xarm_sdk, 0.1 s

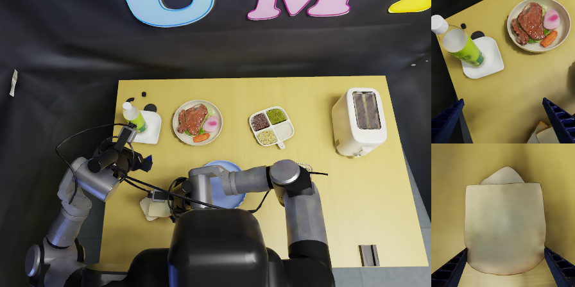R 271 142 57, 0 48 -87, 100 -7 -4, 93. L 427 243 229, 59 -19 -79, -43 -90 -10, 103. Camera 62 -29 1247, 35 0 -94, -3 -100 -1
right.set_servo_cartesian([271.0, 142.0, 57.1, -177.6, -28.9, 84.8])
right.set_gripper_position(761)
left.set_servo_cartesian([427.4, 242.6, 228.7, -172.6, -37.6, -30.2])
left.set_gripper_position(850)

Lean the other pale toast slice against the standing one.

right.set_servo_cartesian([279.1, 117.0, 75.3, -172.7, -26.5, 75.1])
right.set_gripper_position(680)
left.set_servo_cartesian([423.9, 241.9, 225.2, -172.7, -36.9, -31.0])
